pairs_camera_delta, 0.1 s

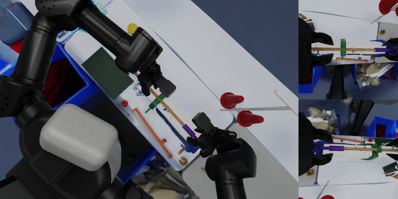R 202 162 847, -25 4 97, 72 -65 22, 44. L 13 -42 858, 10 36 93, -73 66 -18, 35. Camera 1104, 0 -7 -100

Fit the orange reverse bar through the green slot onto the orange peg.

R: position x=+5 y=+0 z=-17 rotation rx=-0.1 ry=+0.0 rz=+0.2 grip=+1 | L: position x=-2 y=-7 z=-17 rotation rx=+0.1 ry=-0.2 rz=+0.1 grip=+1
